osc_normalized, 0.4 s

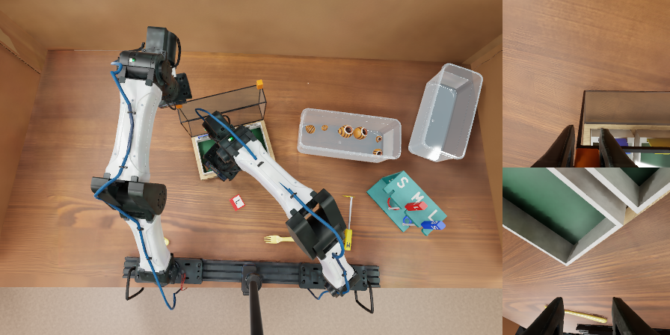R 299 125 92, -20 43 -88, -58 -77 -25, 30. L 491 231 188, 25 9 -96, 29 -96 -1, 16. Camera 156 9 862, 20 0 -98, 4 -100 0

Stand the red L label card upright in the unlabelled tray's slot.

[-0.211, -0.223, -0.094, -0.108, 0.173, -0.206, -0.08, 0.000, 0.000, 0.000, 0.000, 0.000, 0.000, 0.77]
